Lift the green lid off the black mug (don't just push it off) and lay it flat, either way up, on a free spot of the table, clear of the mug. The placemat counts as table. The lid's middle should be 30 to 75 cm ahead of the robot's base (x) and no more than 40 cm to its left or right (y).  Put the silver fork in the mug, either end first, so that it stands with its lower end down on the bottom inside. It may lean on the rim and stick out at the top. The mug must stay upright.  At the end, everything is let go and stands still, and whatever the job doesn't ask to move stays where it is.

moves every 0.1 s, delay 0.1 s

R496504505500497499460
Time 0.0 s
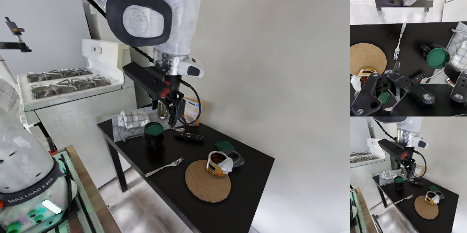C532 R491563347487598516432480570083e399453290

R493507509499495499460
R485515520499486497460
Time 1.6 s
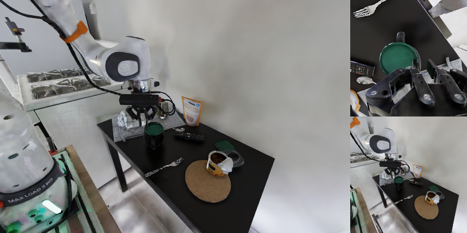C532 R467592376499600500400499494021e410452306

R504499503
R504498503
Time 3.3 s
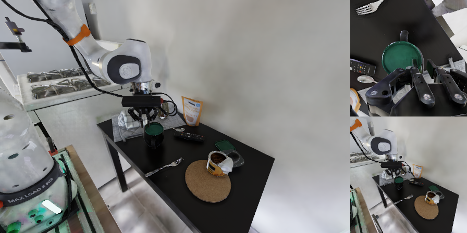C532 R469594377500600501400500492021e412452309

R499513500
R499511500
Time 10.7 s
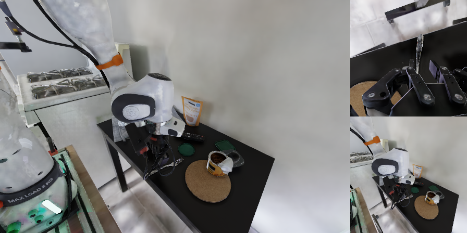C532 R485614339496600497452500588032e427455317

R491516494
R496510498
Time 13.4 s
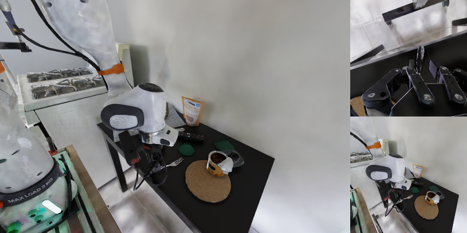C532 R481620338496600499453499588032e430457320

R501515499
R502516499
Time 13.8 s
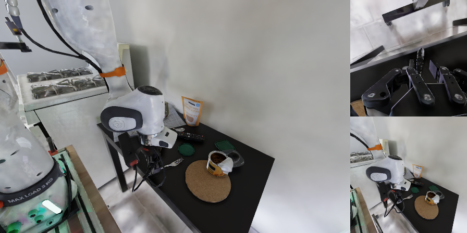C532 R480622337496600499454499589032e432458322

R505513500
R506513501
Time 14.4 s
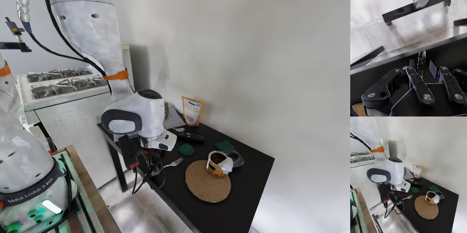C532 R480625337496600498454500589032e435459324

R505514502
R505514502
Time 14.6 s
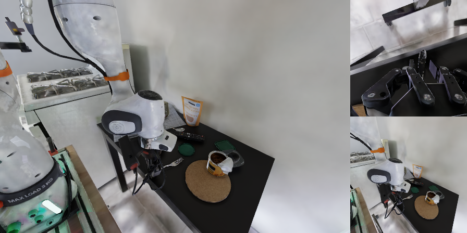C532 R480625337496600498454500589032e435460325

R505514502
R505514502
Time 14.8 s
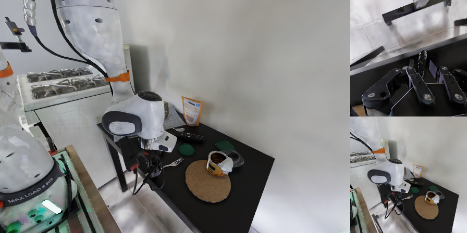C532 R480626337496600498454500589032e436460325

R505514501499500500467
R500500500500500500467
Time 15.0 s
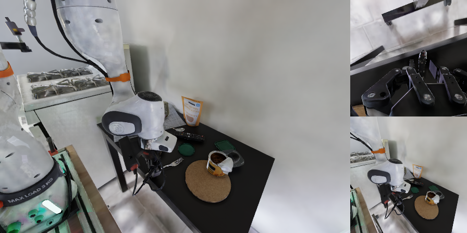C532 R480626337496600499454500589031e436460325

R500500500500500500470
R498501501500500501479
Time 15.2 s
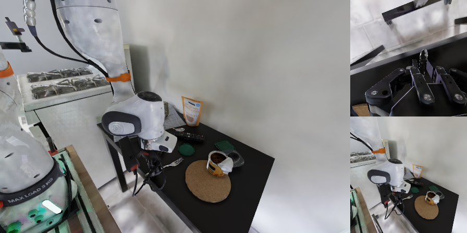C532 R481626337497600499454500589017e436460325

R498501501500500501486
R498501501500500501487
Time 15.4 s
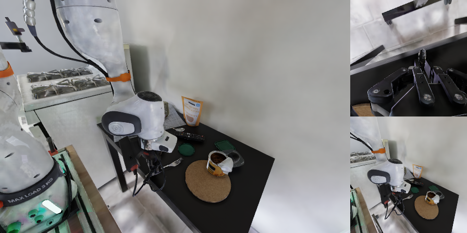C532 R481626337497600499454500589013e436460325

R498494501500499501487
R497487501
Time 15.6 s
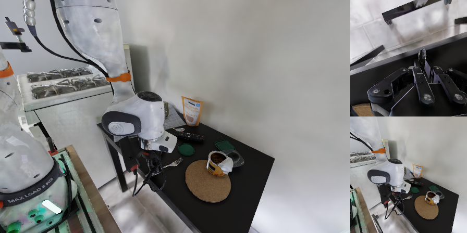C532 R481626337497600499455500589013e436460325

R494470505499501504490
R490454509499503507490
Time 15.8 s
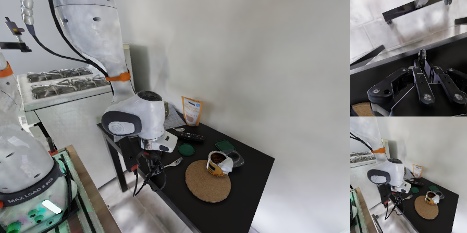C532 R481625336497600499454500589013e435460324

R484435517498508514490
R481421523498512519490
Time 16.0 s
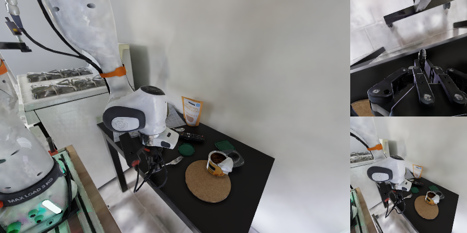C532 R480620337492600497454499589013e430457320

R483411527497515524490
R487408528495516526490
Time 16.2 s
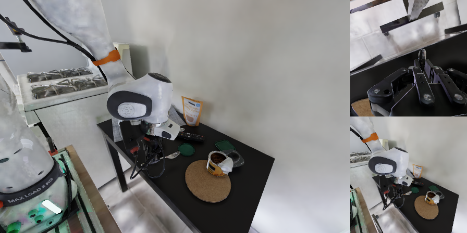C532 R476609340481598498459494591013e422454312

R489411530493516528490
R488417535492517530490
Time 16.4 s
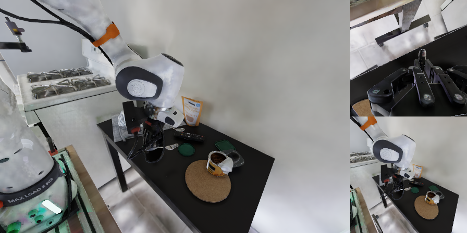C532 R473595344468595499466489593013e416452305

R488428541491518533490
R489437545489518534490
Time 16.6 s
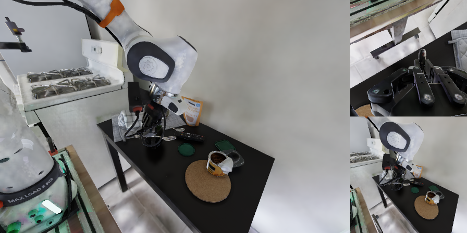C532 R470582349454589502475485596013e415452304

R492450548488517535490
R495460550486516536490
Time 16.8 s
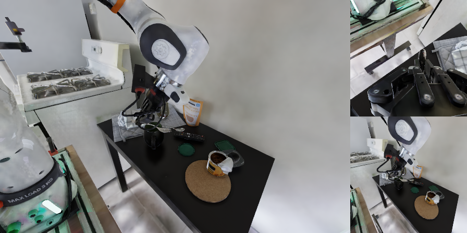C532 R466570356440580506486483598013e417452306

R497471553486516536490
R498477555485515537490
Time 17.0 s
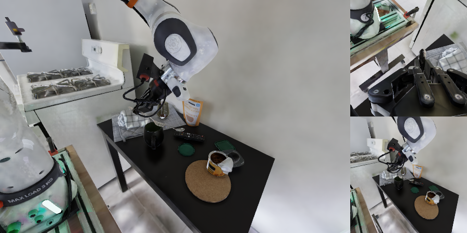C532 R463563363427568509497483599013e422454312

R495488552486513532490
R492496549487511527490
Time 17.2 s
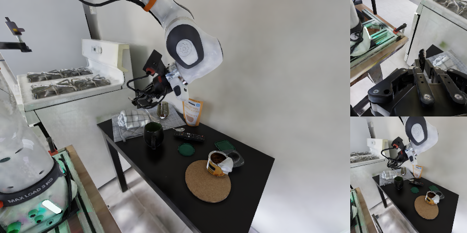C532 R461558372417554514507486599013e428456319

R491506536488506518490
R489510526489503511490
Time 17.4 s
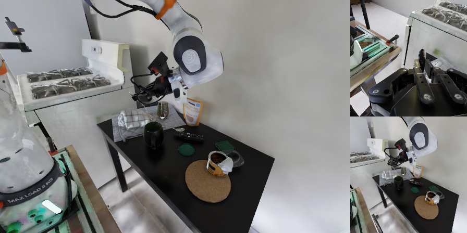C532 R460557378412543518514489598013e433459325

R493509515490500506490
R497505508491500503490
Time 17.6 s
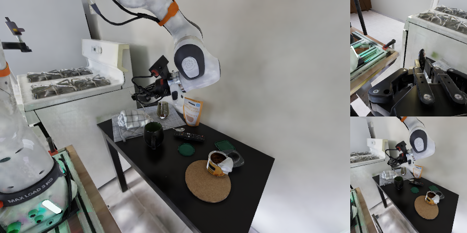C532 R458558381410540518516491598013e435461328

R501503504492500502490
R503502503492500502490
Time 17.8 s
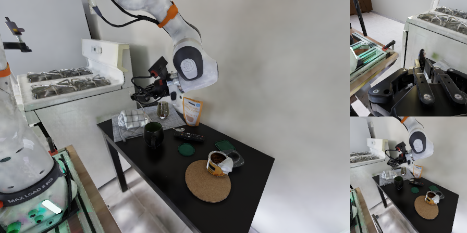C532 R457559383409539518516492598013e436461329

R503502502492500502490
R502502502492500502490
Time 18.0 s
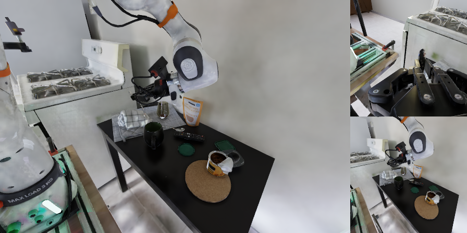C532 R457559383409539518516492598013e436461329

R502503502493500501490
R501504501494500501490
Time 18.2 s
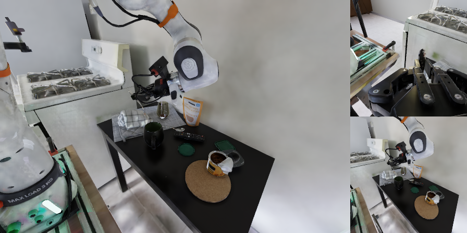C532 R457559383409538517516495599013e436461329

R501503500496499501490
R501502499
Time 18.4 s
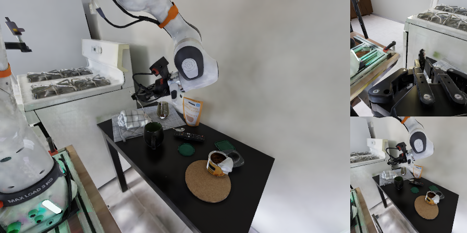C532 R457559384409538516517497599013e436462330

R501501498
R501500497
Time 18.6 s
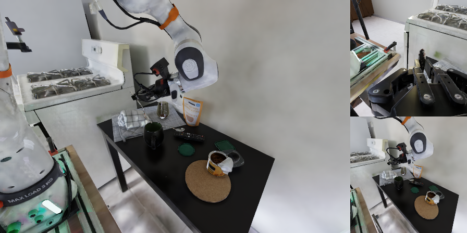C532 R457559384409538515516499599013e437462331

R500499497
R500499497
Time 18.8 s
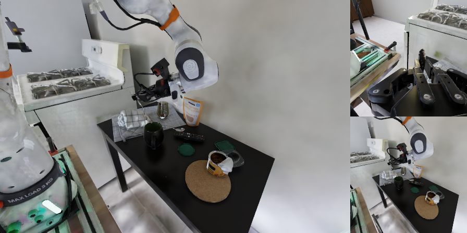C532 R457560384409538515516500599013e437463331

R499499498
R499499499
